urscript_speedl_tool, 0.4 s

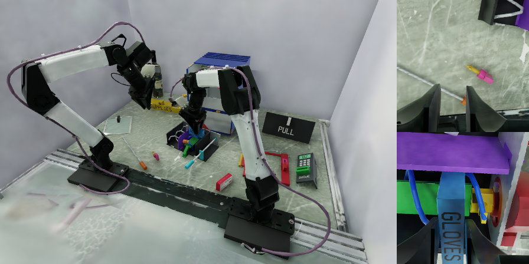R -11 543 792, -21 97 13, 51 -1 86, 17. L -212 413 781, 27 86 43, 91 -8 -41, 19. Camera 627, 0 58 82, 100 0 0

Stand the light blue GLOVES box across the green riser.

speedl(in_tool([-0.001, -0.001, 0.002, 0.00, 0.00, 0.00]), a=5) # right
rq_move(255) # right
speedl(in_tool([0.000, 0.000, 0.000, 0.00, 0.00, 0.00]), a=5) # left
rq_move(200) # left
